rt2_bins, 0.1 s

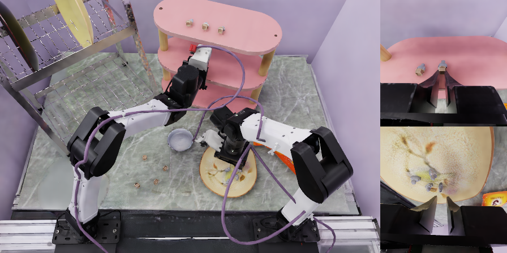R 212 -178 54, 0 0 -100, 93 -36 0, 22. L 489 -50 220, 93 -34 -11, -34 -94 -3, 13. Camera -174 7 947, 51 -2 -86, -1 -100 1

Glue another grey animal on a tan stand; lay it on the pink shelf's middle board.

0 128 128 128 128 128 128 192 128 129 128 127 129 128 234
